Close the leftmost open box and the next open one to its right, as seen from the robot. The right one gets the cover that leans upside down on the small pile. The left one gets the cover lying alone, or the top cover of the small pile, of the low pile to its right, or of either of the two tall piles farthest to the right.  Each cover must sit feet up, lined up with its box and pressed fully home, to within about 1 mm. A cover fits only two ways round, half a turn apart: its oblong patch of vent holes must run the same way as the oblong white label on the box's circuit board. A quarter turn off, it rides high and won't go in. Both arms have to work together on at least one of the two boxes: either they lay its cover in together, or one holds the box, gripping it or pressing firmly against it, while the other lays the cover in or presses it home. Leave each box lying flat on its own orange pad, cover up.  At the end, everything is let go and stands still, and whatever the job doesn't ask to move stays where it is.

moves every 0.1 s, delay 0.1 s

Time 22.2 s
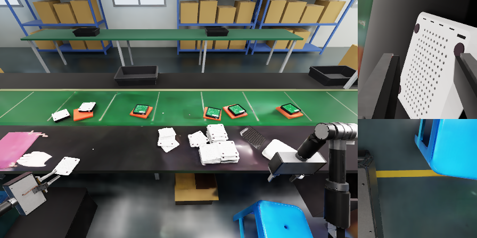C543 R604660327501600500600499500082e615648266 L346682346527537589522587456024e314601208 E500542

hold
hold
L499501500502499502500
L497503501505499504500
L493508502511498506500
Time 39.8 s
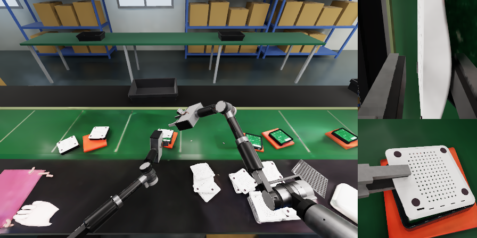C543 R488646403431562537547500588062e572627297 L472678407514536592495593465021e411651265 E500542

L500500500496500501491
L501500501493500501504
L500501501491500501505
L501500501490500502500e492490522
L501502501489500502500e492488525
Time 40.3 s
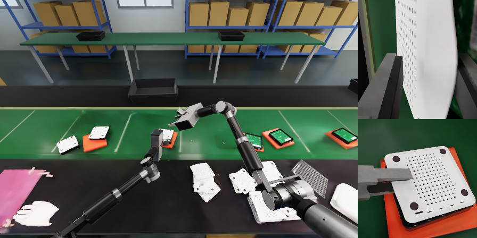C543 R488646403431562537547500588062e572627297 L472681407511550586494586450021e408648271 E500542

L500500499493501501500
L499499495495500501500
L499500490
L499498487
L499492487499503500500e482501500
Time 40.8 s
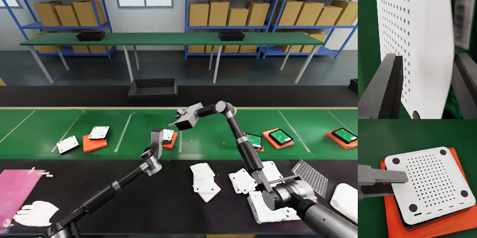C543 R488646403431562537547500588062e572627297 L472681403511558581493582443021e403645278 E500542

L498489489498506501500e476497506
L499481498496514504490
L500478504494520505490
L497479512493522506494
L495484517492525507500
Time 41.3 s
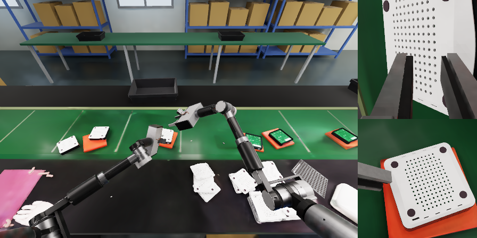C543 R488646403431562537547500588062e572627297 L473673401530568568470574440008e390637288 E500542

L494487519492525506500
L492492520493524506500
L493495520493522506500
L493496519493521506500e515460532
L495503514495514504493e519478518
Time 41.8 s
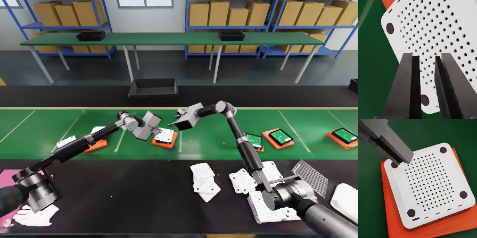C543 R488646403431562537547500588062e572627297 L469672410545581537434558452007e381615308 E500542

L500510508498506501493
L500512503499503501500
L499510501
L500505500
hold
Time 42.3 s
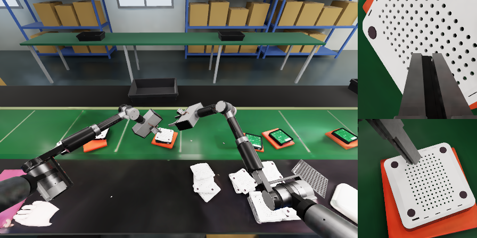C543 R488646403431562537547500588062e572627297 L469676412546583532431556455000e387611312 E500542

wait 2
L502502501
L505503503
L510506505
L513509507
L512509506
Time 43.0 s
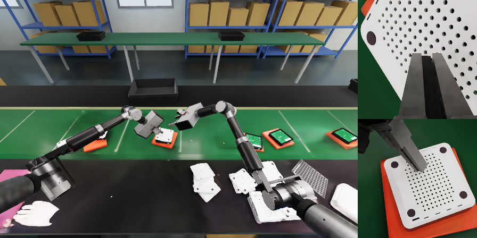C543 R488646403431562537547500588062e572627297 L473680414546583532431556455000e391610313 E500542

L510509504
L505507502
L502504500
L501502500
L500502500
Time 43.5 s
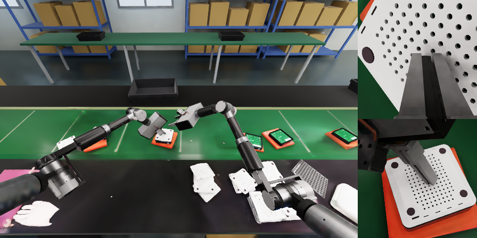C543 R488646403431562537547500588062e572628297 L475683415546583532431556455000e396609314 E500542

hold
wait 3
R499507500500502500500 L500500500500500500507
R498515499500504500500
R497529496500509500500
R496541495500513500500 L500500500
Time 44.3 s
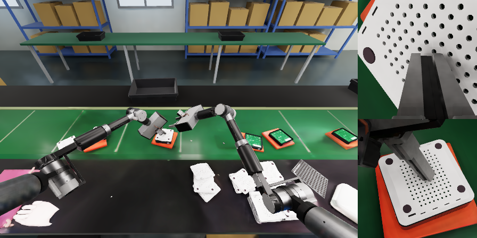C543 R489652405434561544554498584062e571631292 L475683415546583532431556455000e397609314 E500542

R494549493499514501500 L500501500
R494552492499515501500e497519473
R494551491499514500504e497515476
R495550493499513499500
R492539497499510500500
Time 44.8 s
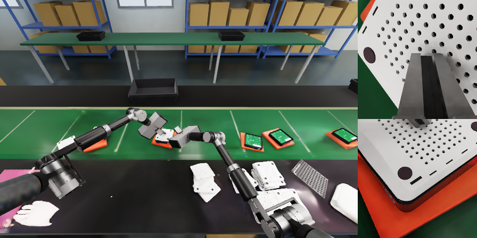C543 R487679402449561560576499565065e568639280 L475683415546583532431556455000e397609314 E500542

R491530499500507500500
R493519504500504500500
R492511506e503493513
R495506506e507494513
R499504505
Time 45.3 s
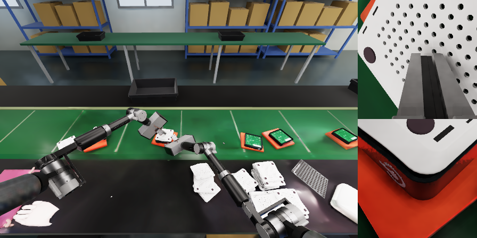C543 R481688404452561563580500561065e565639279 L475683415546583532431556455000e397609314 E500542

R499501502500500500495
R499500500500500500495
R500500501500500500493
R500500501500500500493e507499505
R500500500500500500493e507499505
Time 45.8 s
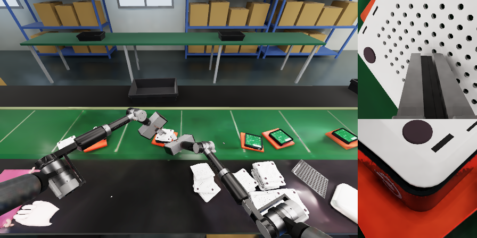C543 R481689404452561563580500560057e565638281 L475683415546583532431556455000e397609314 E500542

R501500501500499500493
R499500500500500500493
R500499500500500500493
R500500499500500500493
R500500500500500500493
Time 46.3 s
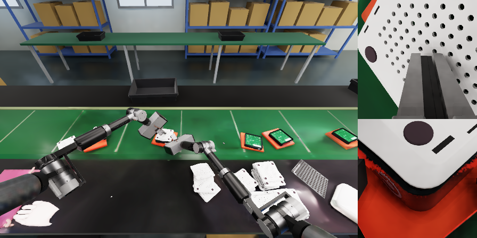C543 R482689404452561563580500561049e566638282 L475683416547582532431557455000e397609314 E500542

R499500500500500500493
R500500500500500500493
R500499500500500500495
R500500500500500500493
R500500500500500500493
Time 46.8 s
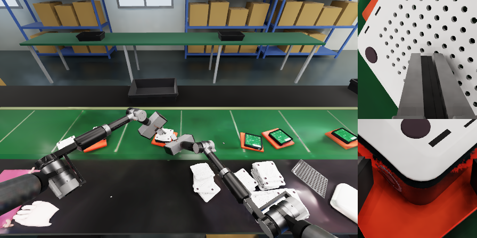C543 R482690404452561563580500561043e567638282 L475683416546582533431557455000e397609314 E500542

R500500500500500500495
R500499500500500500493
R501499501500500500495
R500500500500500500493
R500500500500500500495
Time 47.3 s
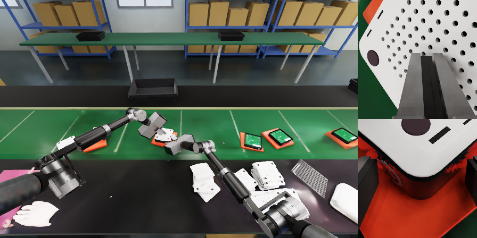C543 R482690404452561563579500561038e567638282 L475683416546582533431557455000e397609314 E500542

R500499500500500500493
L500501500500500500505
R499500500
L500502500
R499500500 L500504500
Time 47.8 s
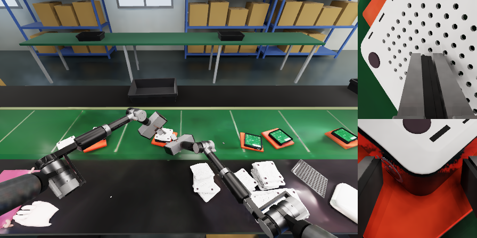C543 R482690404452561563580500561035e567638282 L475683416546582533431557455000e397609314 E500542

R500500501500500500514 L500504500
Re507499505 L500504499
R500500500500500500491e508499505 L500503499
R500500500500500499490
R500500500500500500495
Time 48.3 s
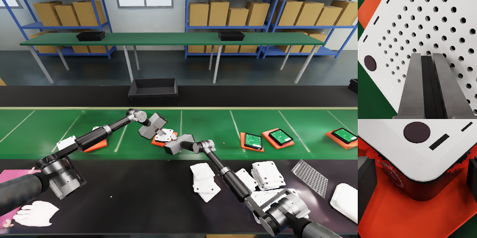C543 R482689405453561563580499560040e568637284 L475684416546582533431557455000e397610314 E500542

hold
hold
hold
hold
hold
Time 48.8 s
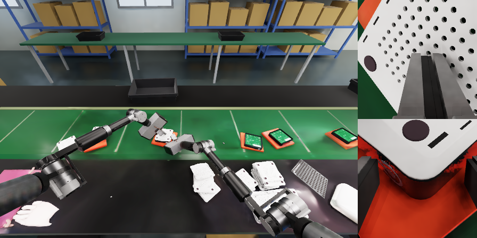C543 R482690405453561563580499561038e569638284 L475684416546582533431557455000e397609314 E500542

L500500500500500500490
R500499499 L500499500
R502496497500500500511 L500492500
R505495495500500500511 L500486500
R507485493500498500513 L494476497500500500514
R508476492500495500510 L489468494500500500508
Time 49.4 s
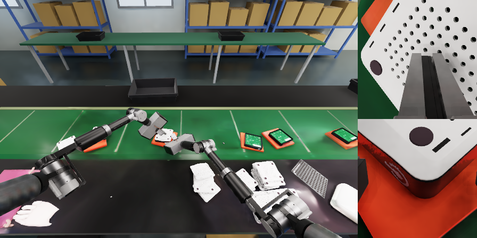C543 R483687402451562562579500562057e572638284 L475680414547583531431556454009e393609314 E500542

R508463497500490500500e526498513 L481463489501500500506
R508453502500487500500e527490524 L476460485501500500508
R509448507501486500500 L474460485501500500512
R507447507501485500500 L474462485500500500510
R507447507501485500500 L481472490500500500506e481500494
